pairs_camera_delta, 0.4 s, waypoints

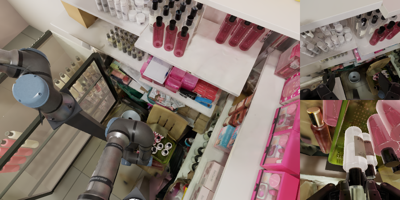R 35 422 1322, 68 38 62, 17 -91 36, 27. L -211 -374 515, 35 5 94, 65 70 -28, 88. Camera 645, 0 -37 -93

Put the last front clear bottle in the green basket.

R: position x=+0 y=+10 z=+27 grip=-27
